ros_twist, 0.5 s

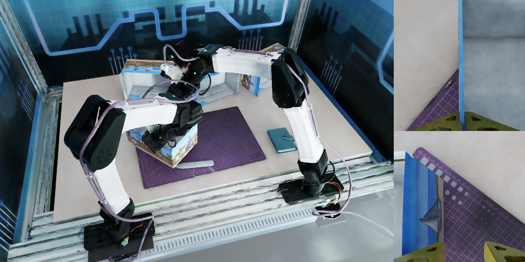R 370 62 148, 30 42 -86, 66 -74 -13, 26. L 232 176 118, 50 45 -74, 66 -75 0, 2. Camera -438 176 856, 67 -16 -73, -24 -97 -1

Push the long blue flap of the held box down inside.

right_twist: {linear: {x: 0.002, y: -0.001, z: 0.000}, angular: {x: 0.00, y: -0.02, z: 0.00}}
right_gripper: {position: 0.093}
left_twist: {linear: {x: 0.000, y: -0.002, z: -0.002}, angular: {x: -0.01, y: 0.00, z: 0.00}}
left_gripper: {position: 0.000}
